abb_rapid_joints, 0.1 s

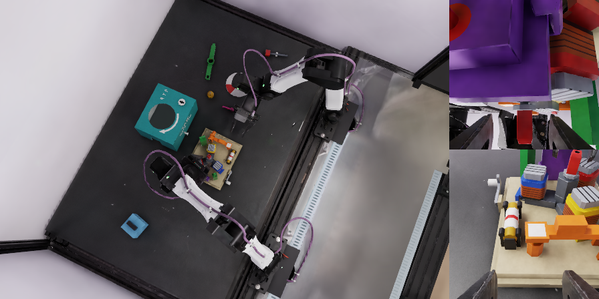R joints 14 107 44 6 -64 -55, 299 -76 61, 2 93 -37, 100 -1 3, 40. L joints -15 122 93 -61 45 -90, 356 83 84, -20 -68 -71, 96 -27 -1, 35. Camera 192 275 1369, 9 -20 -98, -90 -43 0
T_ROB_R: MoveAbsJ [14.1,106.5,44.2,6.3,-64.1,-55.3], vmax, fine, tool0;
T_ROB_R: g_MoveTo 40.3;
T_ROB_L: MoveAbsJ [-14.9,122.3,93.2,-61.4,44.7,-89.6], vmax, fine, tool0;
T_ROB_L: g_MoveTo 35.3;

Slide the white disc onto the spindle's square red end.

T_ROB_R: g_MoveTo 39.7;
T_ROB_L: MoveAbsJ [-10.3,123.5,97.5,-68.9,44.6,-82.4], vmax, fine, tool0;
